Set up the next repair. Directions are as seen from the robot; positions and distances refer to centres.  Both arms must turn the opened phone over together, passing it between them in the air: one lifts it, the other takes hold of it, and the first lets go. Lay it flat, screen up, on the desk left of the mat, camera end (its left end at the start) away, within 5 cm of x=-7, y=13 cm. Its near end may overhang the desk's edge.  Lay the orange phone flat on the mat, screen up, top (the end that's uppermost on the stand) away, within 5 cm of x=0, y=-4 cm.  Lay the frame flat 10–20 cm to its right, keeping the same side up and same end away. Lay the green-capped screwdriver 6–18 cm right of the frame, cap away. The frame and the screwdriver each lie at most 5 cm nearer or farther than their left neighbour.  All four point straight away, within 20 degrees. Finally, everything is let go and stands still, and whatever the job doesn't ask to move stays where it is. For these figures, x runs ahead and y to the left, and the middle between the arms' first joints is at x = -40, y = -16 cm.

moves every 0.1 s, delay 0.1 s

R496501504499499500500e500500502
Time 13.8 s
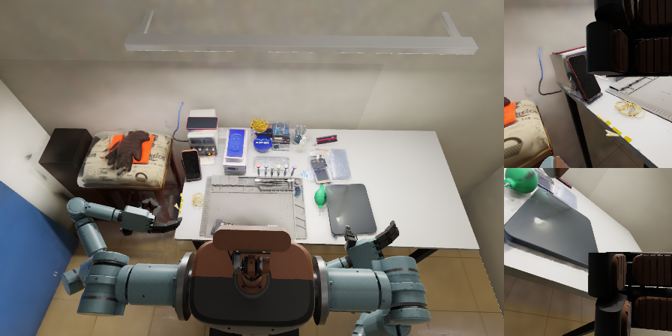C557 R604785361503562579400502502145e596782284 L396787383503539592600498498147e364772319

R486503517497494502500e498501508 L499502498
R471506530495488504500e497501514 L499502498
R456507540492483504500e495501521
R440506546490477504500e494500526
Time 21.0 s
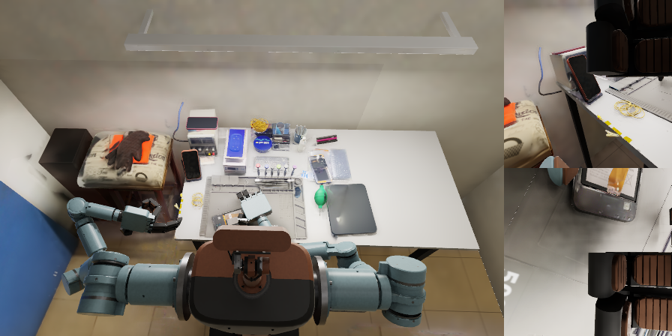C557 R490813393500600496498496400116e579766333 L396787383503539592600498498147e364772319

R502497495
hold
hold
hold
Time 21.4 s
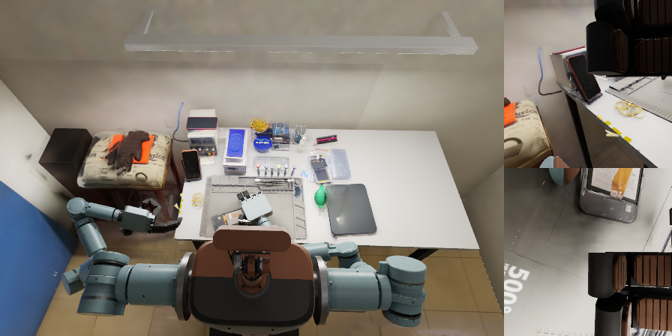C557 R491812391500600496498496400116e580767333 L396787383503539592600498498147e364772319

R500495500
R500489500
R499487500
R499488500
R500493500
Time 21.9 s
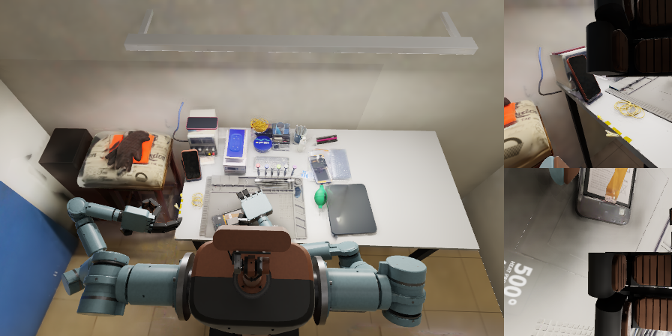C557 R491808391501600496498496400116e580766334 L396787383503539592600498498147e364772319

hold
hold
hold
R490502496500501502500e490501495
R473505487501503504500e471501485
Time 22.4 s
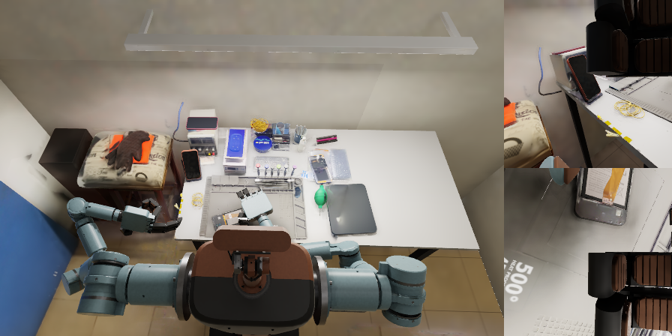C557 R490807391500600496497496400116e579766333 L396787383503539592600498498147e364772319

R470504484502503504500e468500483
R484500491e485500491
R496499497
hold
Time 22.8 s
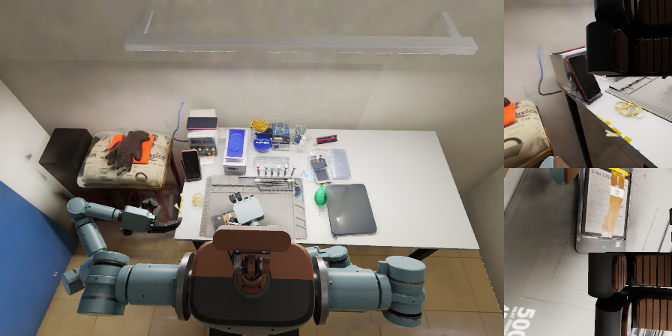C557 R481808387495600498495497400116e570766329 L396787383503539592600498498147e364772319

hold
hold
R500505499500499500490
R500510500500500500490
R500512500500500500488
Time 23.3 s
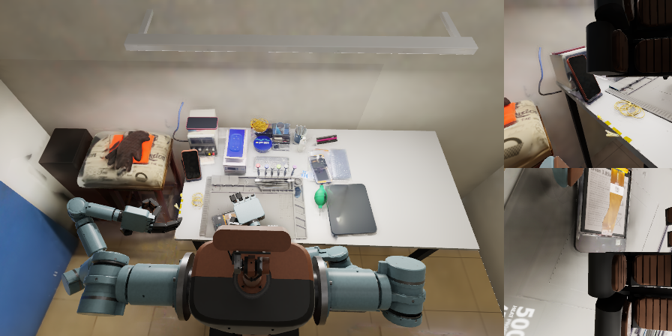C557 R482809387495600498494497400107e571766329 L396787383503539592600498498147e364772319

R501512500500500500489
R501507500
R500505500500500499495
R500506500500500500494
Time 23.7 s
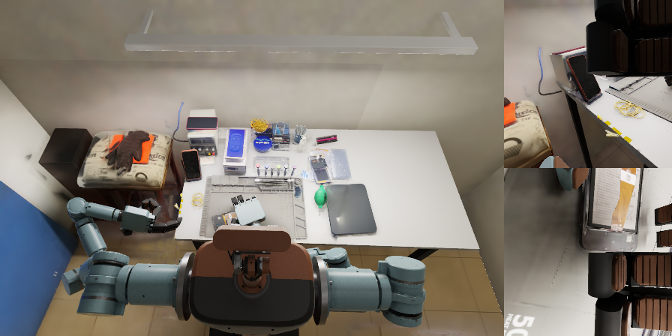C557 R483813387495600498493498400092e570767328 L396787383503539592600498498147e364772319

R500505500
R500504500
R500503500
hold
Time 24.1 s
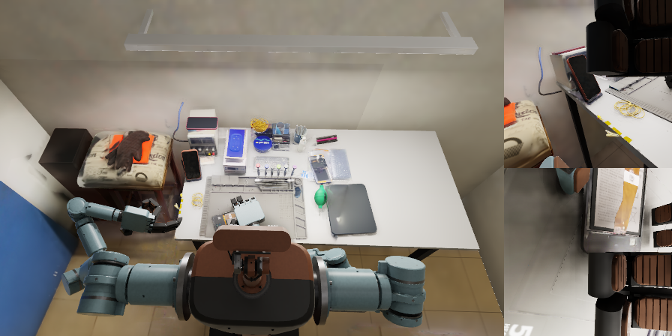C557 R482814387494600498494498400087e569767327 L396787383503539592600498498147e364772319

R500501500500500499489
R500501500500500499489
hold
hold
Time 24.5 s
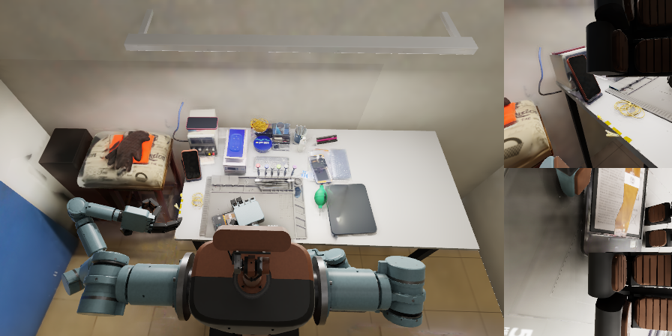C557 R481814387494600498494497400075e568767327 L396787383503539592600498498147e364772319

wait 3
R501500500500500500487
R501500500500500500487
hold
hold
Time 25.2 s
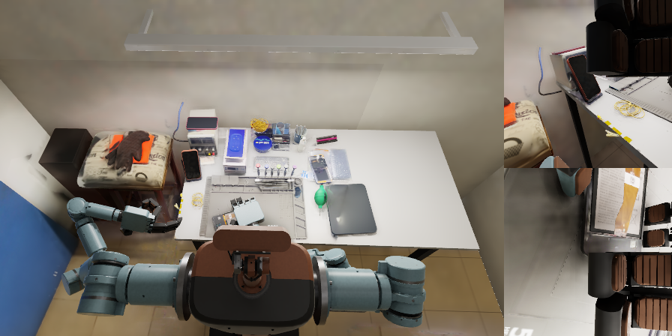C557 R481815387494600498494497400073e569767327 L396787383503539592600498498147e364772319

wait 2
R500495500
R500490500
R500488500
R500487500
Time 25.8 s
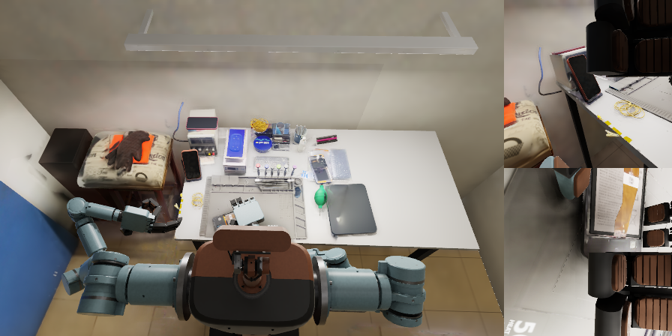C557 R481813386496600497495497400072e569767328 L396787383503539592600498498147e364772319

R500487500
R499487500
R499493500
hold
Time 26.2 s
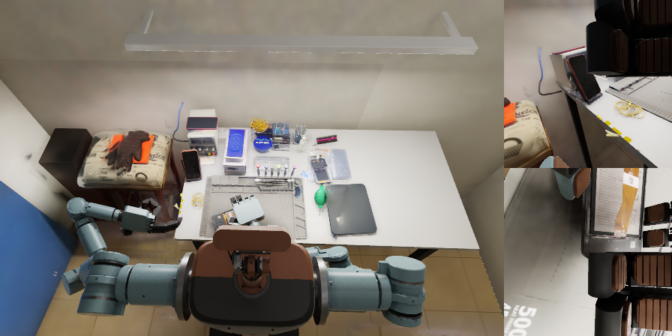C557 R482808386496600497495497400072e571766329 L396787383503539592600498498147e364772319

hold
hold
R498499500499499501500e501500501
R494498500497498505500e502498504
R488495501494498509500e502496507
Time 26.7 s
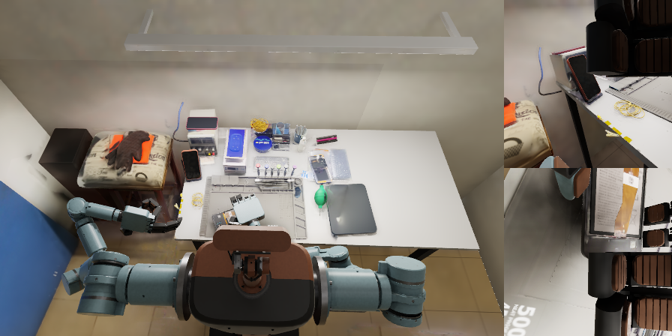C557 R481807387493600496495496400072e571766330 L396787383503539592600498498147e364772319

R483492501491497512500e502495509
R478487500488495517500e505493511
R477482500486495519500e506492513
R475475499484495521500e506490515
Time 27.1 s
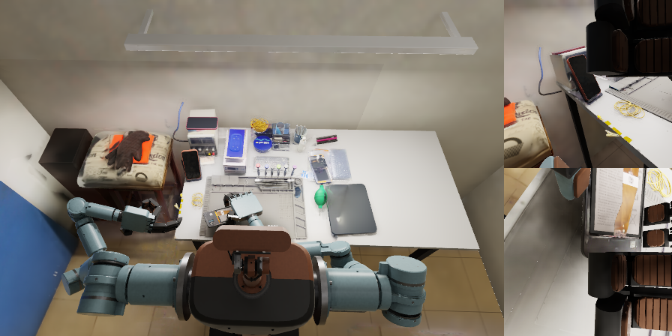C557 R472803386471593479504480402072e573764334 L396787383503539592600498498147e364772319

R475469497482494523500e506489515
R477463497481493523500e507488516
R479457496480493523500e507487516
R482452495479494522500e506486515
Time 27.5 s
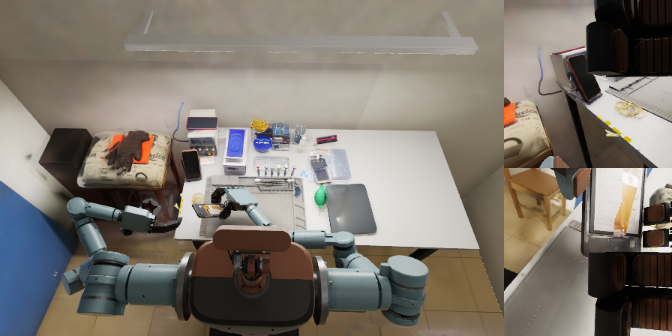C557 R461788385443567451525457413072e576759340 L396787383503539592600498498147e364772319

R486451494480494521500e506486514
R490450494481494520500e507487513
R493453494482494518500e506488511
R496458495484494515500e505489509
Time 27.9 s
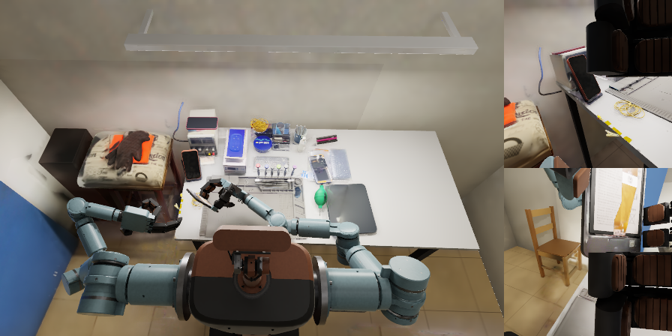C557 R455766382433526431549445432072e579753346 L396787383503539592600498498147e364772319

R498465497488495511500e504491507
R500473498491497508500e503493505
R500485498495498505500e502496503
R500495500e501498501
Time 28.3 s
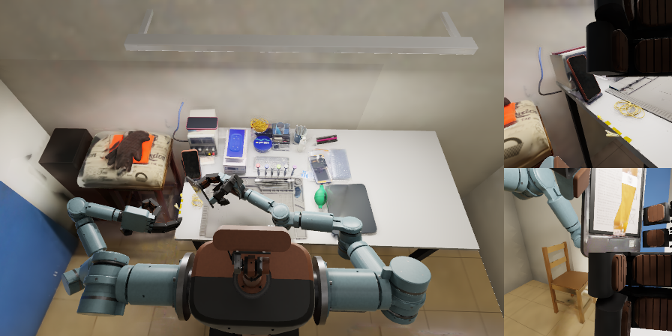C557 R454753381435502424562443446072e580750349 L396787383503539592600498498147e364772319

hold
hold
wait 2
L508494502501502498500e502500503
L528477506505506491500e508500511
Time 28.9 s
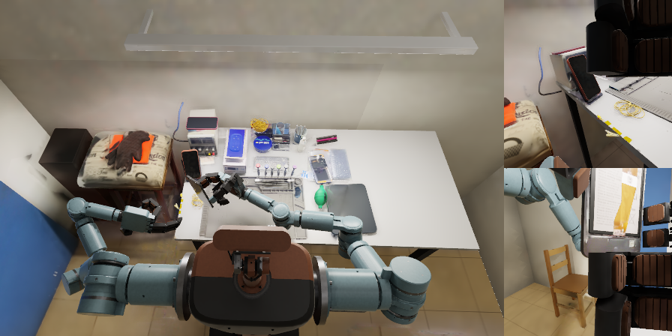C557 R454752381436501423563444446072e580749349 L396787383504539592600498497147e365772320

L551456509509512483500e516499520
L567438506511517478500e521497528
L570426497512520477500e524494532
L564422487511523477500e525490533
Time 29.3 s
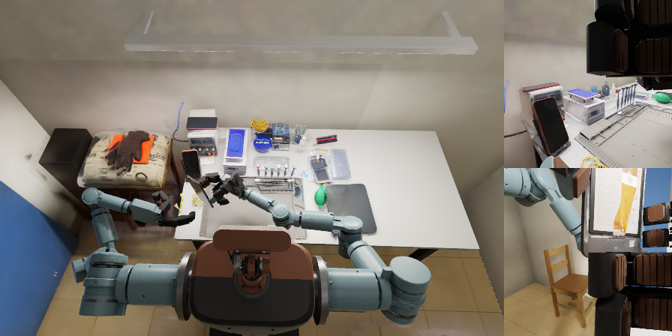C557 R454752381436501423563444446072e580749349 L419766384532523592593473475147e372771328

L552428479509523479500e523488530
L537444478507519485500e518489523
L521467484504512491500e511493514
L508487494502504497500e504497506
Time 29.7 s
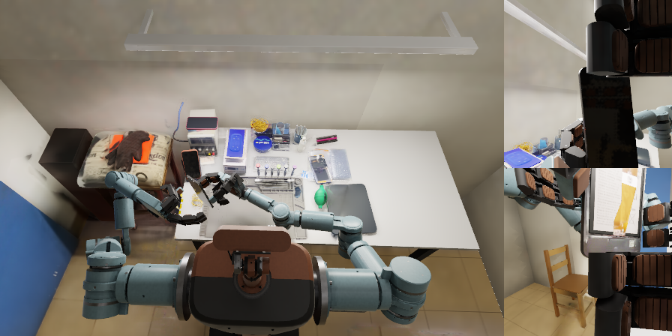C557 R454752381436501423563444446072e580749349 L439739375561500579571455446147e380767339

L501498500
hold
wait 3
L502500503500500500480
L503500506500500500480
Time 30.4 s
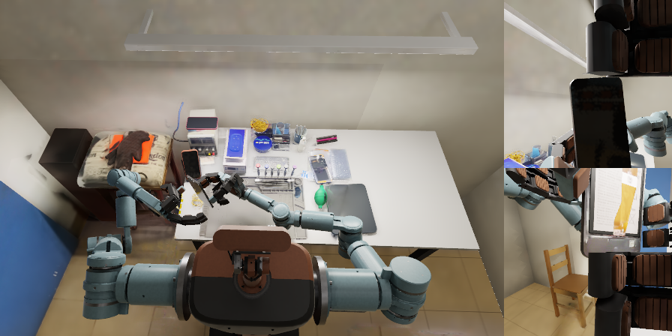C557 R454752381436501423563444446072e580749349 L440737375562499578569454444138e381766340

L503499506
L503499506e490494501
L502500505e487494500
L501501504499500500486
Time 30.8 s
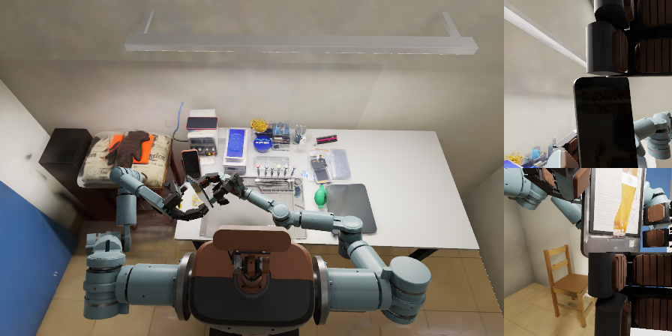C557 R454752381436501423563444446072e580749349 L442737377562499578569454444125e380764341

L502500504499500500486
L502500503
L502500503e493495501
L502500503e491495500
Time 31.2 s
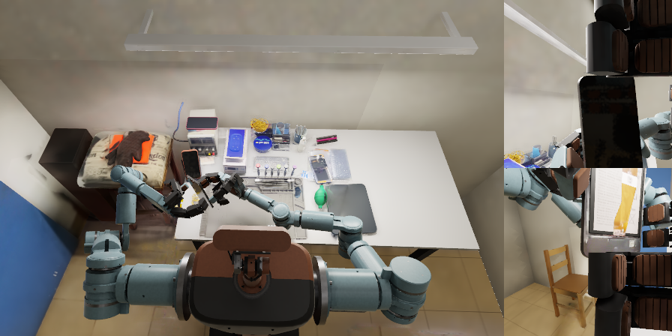C557 R454752381436501423563444446072e580749349 L442737379562499578569454444110e379763342

L501500502
L501500502
hold
L500500502500500499493
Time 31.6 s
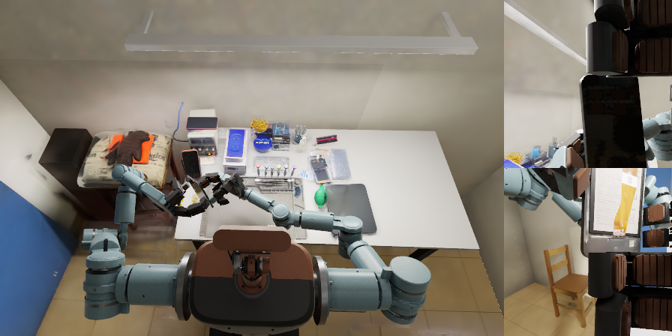C557 R454752381436501423563444446072e580749349 L443737380562499578569454444110e377762342

L500500502500500499493e494496501
L501500502e492495501
L501501502
L501500502
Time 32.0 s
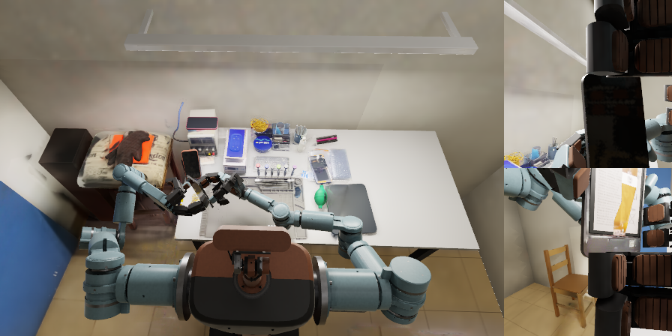C557 R454752381436501423563444446072e580749349 L443737381563499578568453444104e376761342

L501500502
L501500502
L501500502
L501500502e495495501
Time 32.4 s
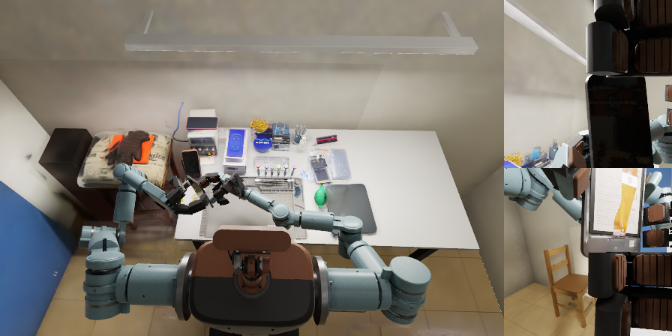C557 R454752381436501423563444446072e580749349 L444736382562499578569453445104e376760343

Le494495501
L500501501
L500500501500500500460
L500500500500500500460
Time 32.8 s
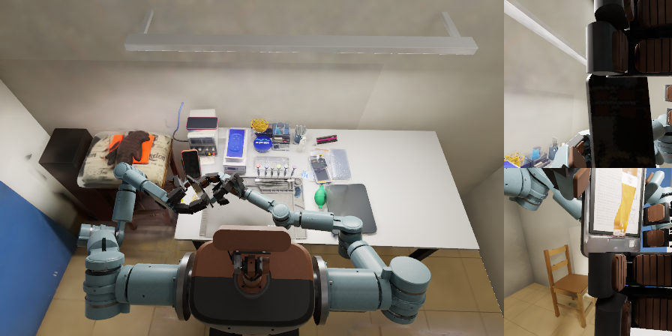C557 R454752381436501423563444446071e580749349 L444737382563499578569453444089e375759343

L500500500500500500493
L500500500500500500494
L500500500500500500494
L500500500500500500504
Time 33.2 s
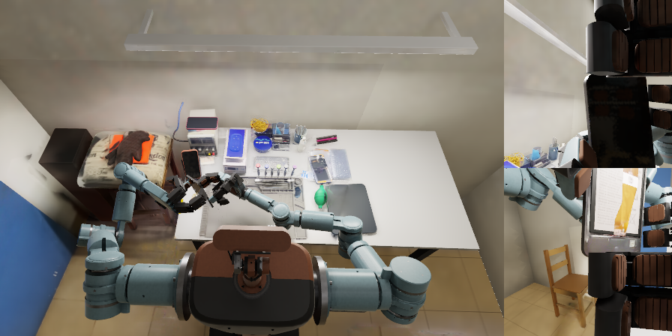C557 R454752381436501424563444446071e580749349 L444737382563499578569453444073e375759343

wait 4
R500500499500500500540
R500500500500500500540
R500500500500500500516
hold
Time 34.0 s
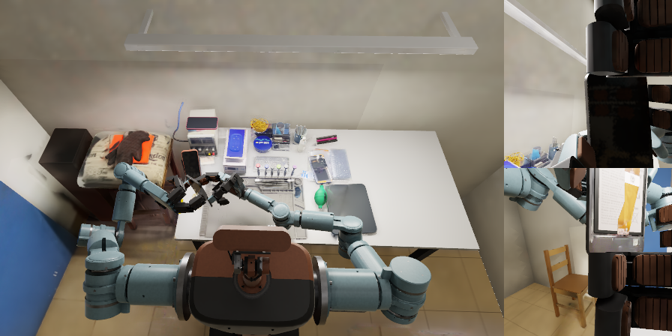C557 R454752381436501423563444446098e580749349 L444737382563499578569453444072e375759343

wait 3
R501500501 L499500499
R502500502 L498500498
R502500503 L498500497
R502499503 L498500498
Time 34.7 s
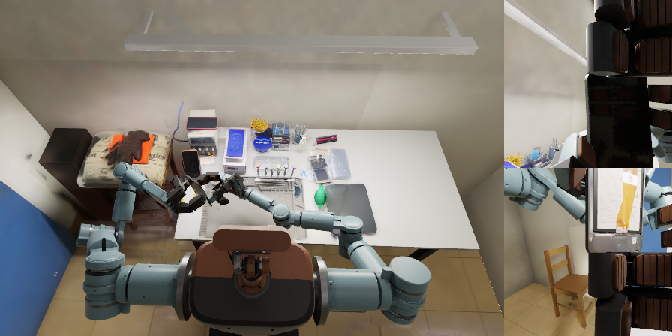C557 R454752381436501423563444446099e581749349 L444736382563499578569453444072e375759343

R502500503 L498500498
R502500502e499506496 L498500498
R501500502e499507495
R501499501 L499500498
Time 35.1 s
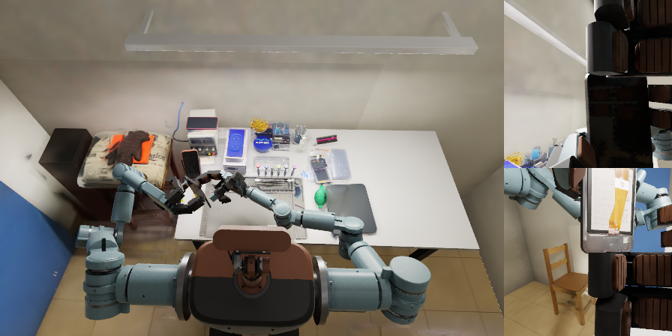C557 R456752383435502424562444446099e581750349 L443736381563499578569453444072e374760343

R501499502 L499500498e492497498
R501500503 L499500498e492497498
R502500502 L498501497
R502500502 L498500498
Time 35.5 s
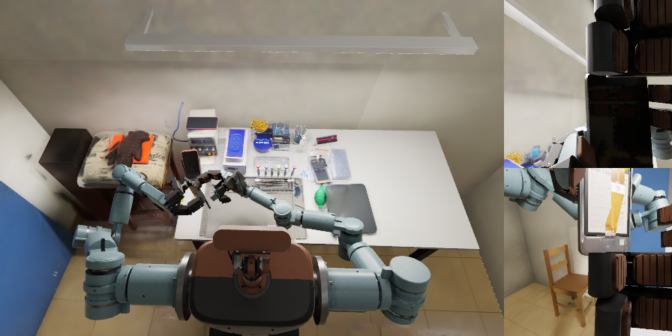C557 R456752383436501424563444446099e581751349 L443737380563499578568453444072e372759341

R501500502 L498500498
R501499502e499505496 L498500498
R502499502e500505496 L499500498
R501500502
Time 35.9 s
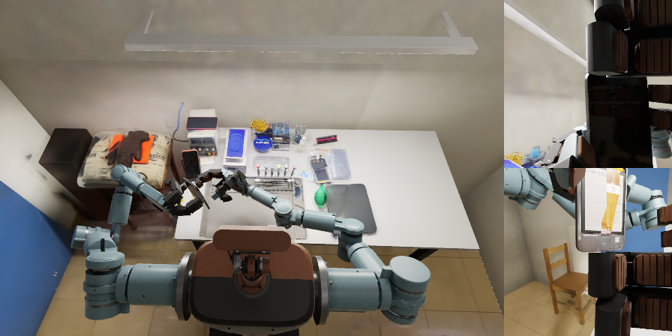C557 R457752384435502424562444446099e582751348 L442737379563499578568453444072e371759341

hold
hold
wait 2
R501497502498501501500e501500500
R504488507493503505500e502501500
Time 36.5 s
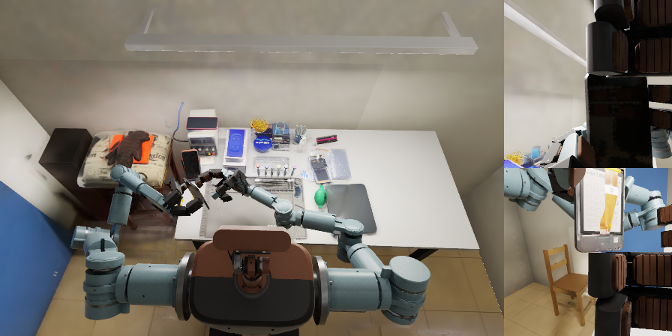C557 R457751384435500424563443447099e582752348 L442736379563499578568453444072e371759341

R508478515485505511500e503503498
R513472525479507516500e504505497
R520467533473510520500e504507496
R529465541468511523500e506508495
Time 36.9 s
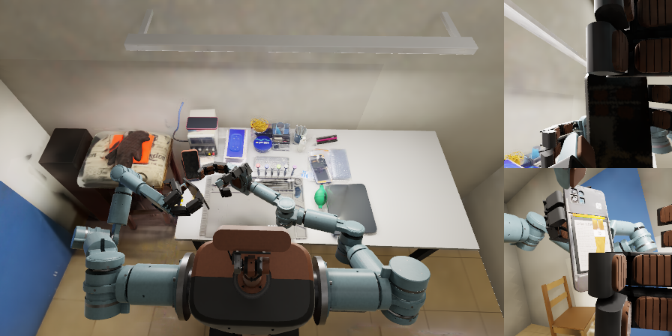C557 R461740392432467434570444456099e583754347 L442736379563499578568453444072e371759341

R537468548464512526500e506509495
R546475553461512529500e507510494
R553484555460512532500e507511492
R558496555458512533500e507512492
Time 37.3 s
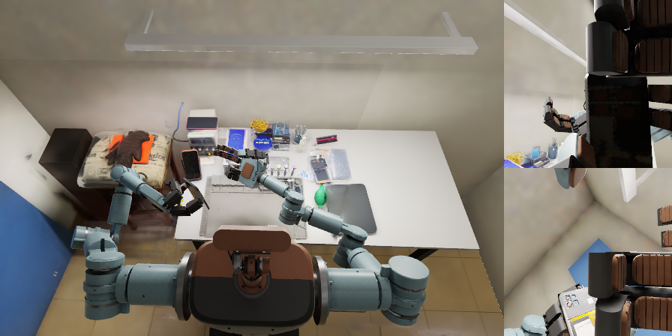C557 R480728414452414482586458470099e585758344 L442736379563499578568453444072e371759341

R562508551457512534500e507512491
R561519544458511534500e507512490
R558528537459509534500e507512490
R552535527460508533500e507511490
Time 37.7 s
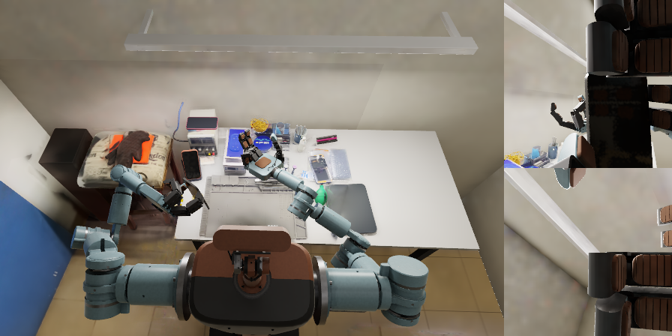C557 R507733435505412548595490471100e588763340 L442736379563499578568453444072e371759341

R546537519463508532500e506511490
R537536511468506529500e505510490
R529534504472505526500e505509491
R523529500475504523500e504508492
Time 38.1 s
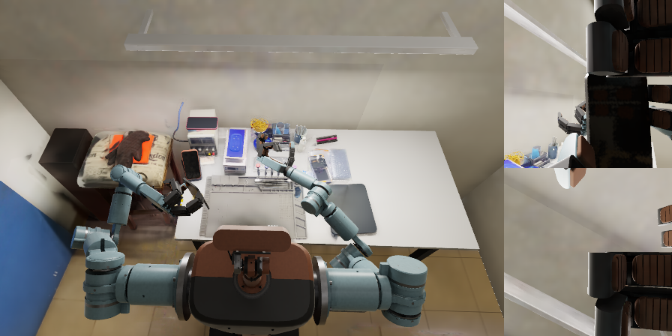C557 R525749442545462581589518459100e590767336 L442736379563499578568453444072e371759341

R516521498481502518500e502506494
R510515497486502513500e502504495
R506508498492501507500e501502497
R502502500e500501499
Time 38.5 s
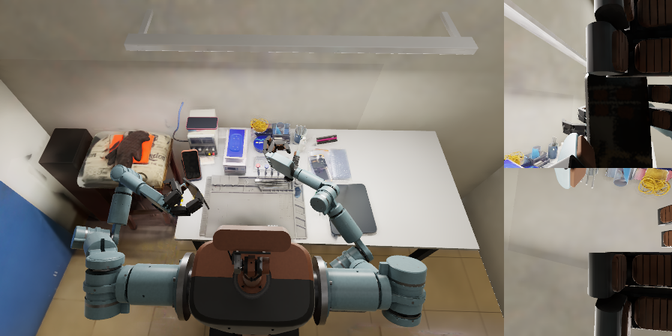C557 R532758441553497585582527450100e592769333 L442736379563499578568453444072e371759341

hold
hold
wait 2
L499505504498499502500e501500500
L497519514491495506500e502501500
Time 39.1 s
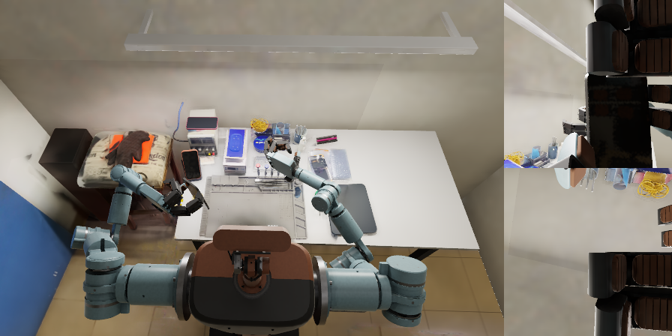C557 R532758441553498585582528449100e592770333 L442736379563499578568453444072e371759341

L494536524482491511500e504504499
L490553530474488515500e506505499
L485565530467486517500e507506498
L481574523461485517500e508507497
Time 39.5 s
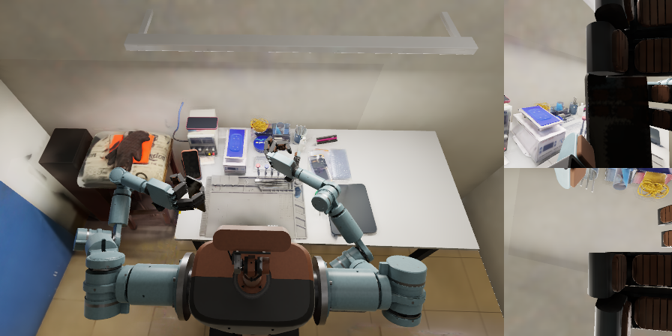C557 R532758441553498585582528449100e592770333 L438755390547537580585455471072e373761340

L478578513458484517500e508508496
L478576500456486515500e508508496
L480571488456487513500e508507497
L484561480460489511500e507507496
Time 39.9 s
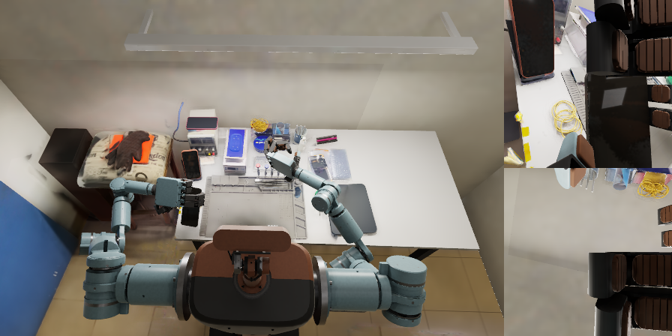C557 R532758441553498585582528449100e592770333 L429789394514589544596477516071e376764339

L488548477466492508500e506506497
L492533479474494505500e505504498
L497519487485496502500e503503498
L499507495495499501500e501501499
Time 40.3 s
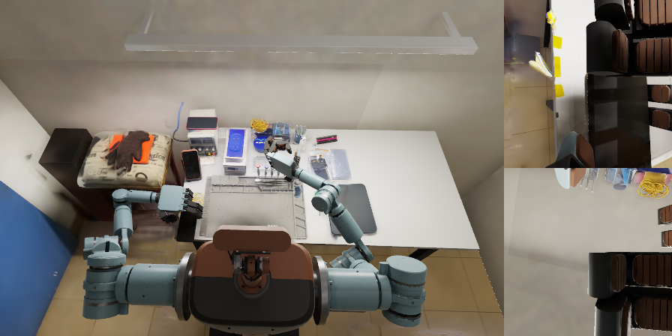C557 R532758441553498585582528449100e592770333 L424808385499600500595501533071e378766338

L500501499
hold
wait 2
L500505500
L500510500
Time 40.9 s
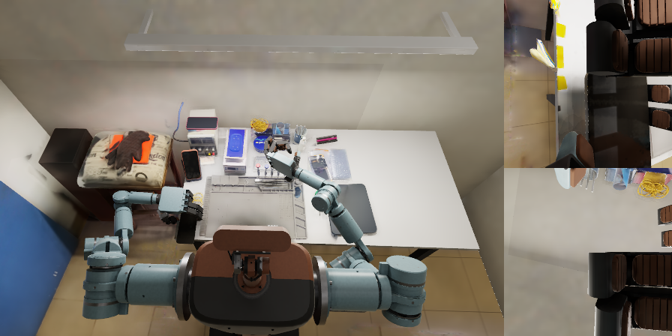C557 R532758441553498585582528449100e592770333 L424809385499600497594502533071e379767338

L500508499
L500505500
L500506500
L500505500
